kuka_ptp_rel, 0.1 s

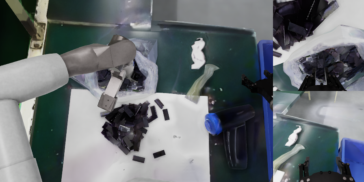R joints -8 21 22 -116 -3 53 43, 466 -341 107, 78 21 -59, 25 -97 -2, 70. L joints -99 21 121 -82 28 -44 -43, 461 82 52, 11 -4 -99, 36 93 1, 23. Camera 104 36 1051, 30 1 -96, 4 -100 0

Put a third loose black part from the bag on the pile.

L: PTP_REL {A1 0.12, A2 -0.07, A3 -0.02, A4 0.23, A5 0.05, A6 -0.05, A7 0.02}
L: GRIP(23.0)
